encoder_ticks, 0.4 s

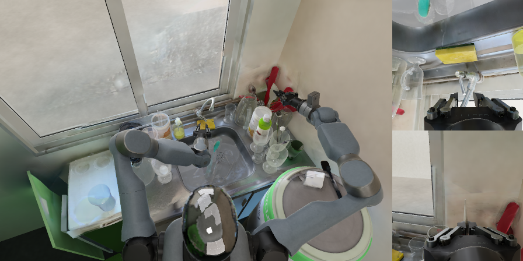R joints -100 -38 47 70 116 3 -33, 729 -389 309, 83 46 -31, 50 -87 5, 5. L joints 121 80 -76 -104 41 30 54, 648 -21 132, 91 -9 -39, 10 99 0, 28. Camera -112 41 1168, 57 -2 -82, -1 -100 1
912,1613,2580,2841,3363,2083,1670,5,3424,2958,1184,865,2513,2384,2661,28

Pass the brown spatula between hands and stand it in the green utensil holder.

902,1661,2584,2911,3307,2151,1729,0,3424,2958,1184,865,2513,2384,2661,26
